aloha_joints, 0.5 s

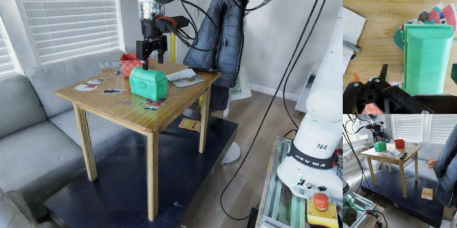R joints -16 4 23 -105 -2 109 12, 581 68 113, 1 0 -100, 6 100 0, 87. Camera 137 678 361, 44 -73 -52, -86 -51 1
[-0.274, 0.073, 0.407, -1.828, -0.044, 1.911, 0.215, 1.00]

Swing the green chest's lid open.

[-0.249, 0.128, 0.421, -1.738, -0.063, 1.858, 0.256, 1.00]
